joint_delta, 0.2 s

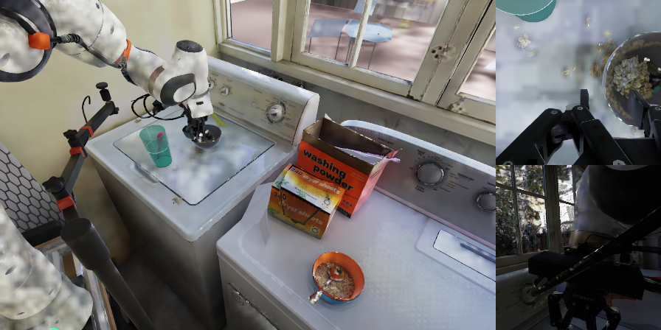R joints 16 14 11 -122 13 144 72, 530 303 114, 4 24 -97, 82 54 17, 40. Camera 235 -459 685, 41 62 -67, 83 -56 0

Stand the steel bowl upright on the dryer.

R511562500520495543505499
